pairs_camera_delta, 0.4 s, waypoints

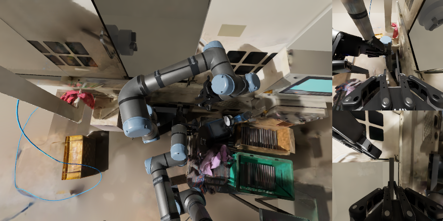R 78 -34 917, 6 -74 66, -3 66 75, 15. L 172 -49 872, -53 20 82, 7 -96 28, 33. Camera 1258, 0 -28 -96

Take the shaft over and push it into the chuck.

R: position x=+0 y=-3 z=+0 rotation rx=+0.1 ry=+0.0 rz=+0.0 grip=-14 | L: position x=-30 y=+8 z=+48 rotation rx=+0.0 ry=+0.0 rz=+0.1 grip=-1
